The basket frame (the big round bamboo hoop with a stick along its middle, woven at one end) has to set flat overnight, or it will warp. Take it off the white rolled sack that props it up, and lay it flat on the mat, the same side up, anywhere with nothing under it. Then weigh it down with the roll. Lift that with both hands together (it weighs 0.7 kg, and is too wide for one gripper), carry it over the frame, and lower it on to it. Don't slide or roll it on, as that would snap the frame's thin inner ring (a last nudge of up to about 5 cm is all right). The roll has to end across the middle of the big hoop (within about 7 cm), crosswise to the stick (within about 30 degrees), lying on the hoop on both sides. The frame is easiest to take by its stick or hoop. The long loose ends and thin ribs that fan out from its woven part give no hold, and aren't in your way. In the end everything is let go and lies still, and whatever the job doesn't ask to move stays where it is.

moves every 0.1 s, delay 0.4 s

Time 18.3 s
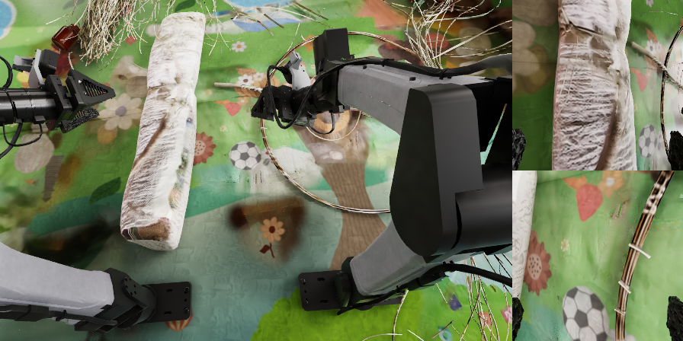C569 R503626334434571523575563521093 L420609331553567553576435505094

R456461521512517516500 L505517509503501484500
R456463521512516516500 L506518507502501484500
R462466523512516516500 L506515505503500484500
R465471522512515515500 L506513503503500485500
R469477519510513514500 L505511502502500486500
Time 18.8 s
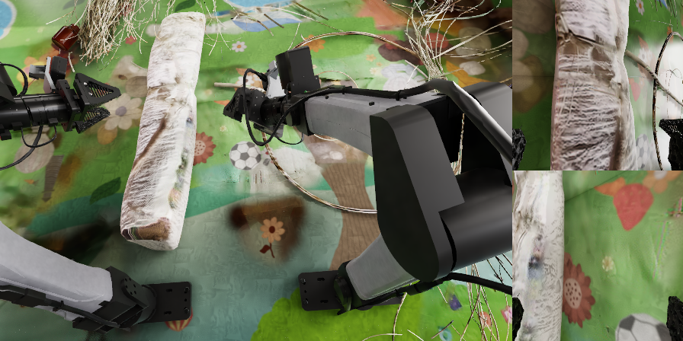C569 R487627333430564531569573504093 L420615336561558554568426503094

R477480518510510511500 L504507502502501489500
R482481517510507509500 L504505501502501490500
R484481516511505508500 L505505499501500491500
R483483513511503507500 L505505499501500492500
R483484511511502506500 L505506498500500492500
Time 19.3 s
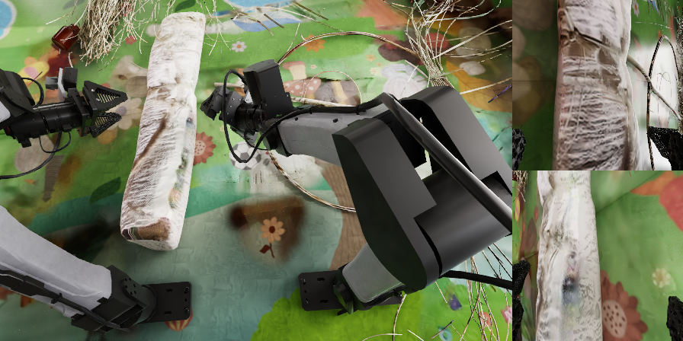C569 R474625334429557542560580494093 L421622338566551555559420502094

R483484510511502506500 L505506498500501492500
R484483511511502506500 L505507498500501492500
R484484510511501506500 L506508497500501491500
R485482510511501506500 L506506497500501492500
R487480510511500506500 L506504497500501492500
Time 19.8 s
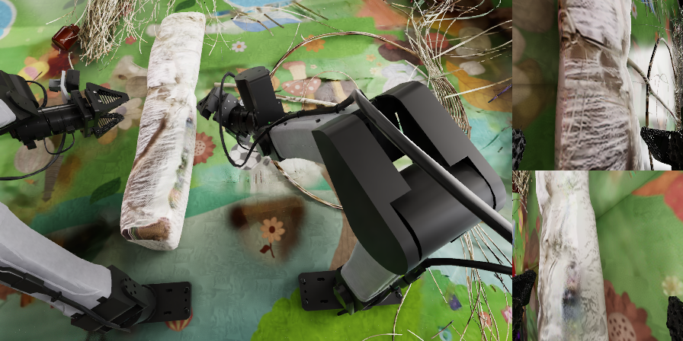C569 R472627335430555546557581490093 L421623339567548556558418501094

R489478509511500505500 L505503497500501493500
R490478509510500505500 L505503497499501493500
R490479509510500505500 L505503497499501493500
R490478509510500505500 L505503497499501493500
R490479508510500505500 L505502497499500494500
